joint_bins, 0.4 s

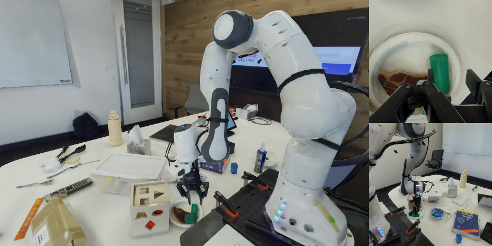R joints -5 40 9 -143 -57 166 -68, 331 76 60, -16 -11 -98, -80 -57 19, 46. Camera -99 561 659, 68 -64 -34, -67 -74 3

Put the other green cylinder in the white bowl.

132 134 123 132 124 132 132 135
